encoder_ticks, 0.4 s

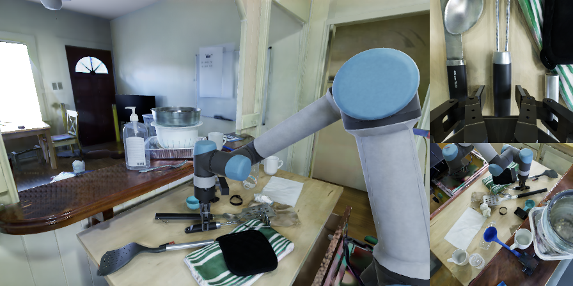R joints -176 -70 109 -129 -90 135, 540 174 36, 0 0 -100, -75 66 0, 42. Camera 93 646 525, 62 -73 -28, -76 -65 2
47,1250,3285,584,1026,3588,42

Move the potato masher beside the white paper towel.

48,1260,3293,568,1023,3585,33
